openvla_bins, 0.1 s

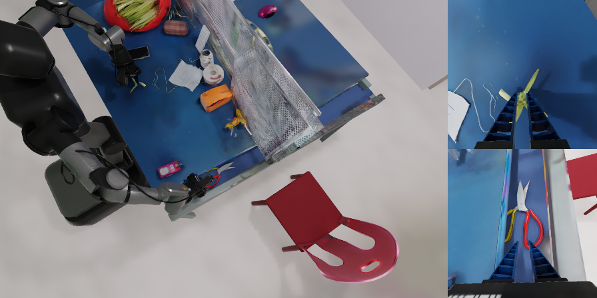R -109 170 1279, 32 -15 93, 51 86 -4, 22. L -487 -361 1356, 14 56 82, -99 6 13, 16. Camera 1320, 0 -28 -96

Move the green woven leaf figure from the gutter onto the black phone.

128 128 128 128 128 128 53 127 127 126 129 127 128 35
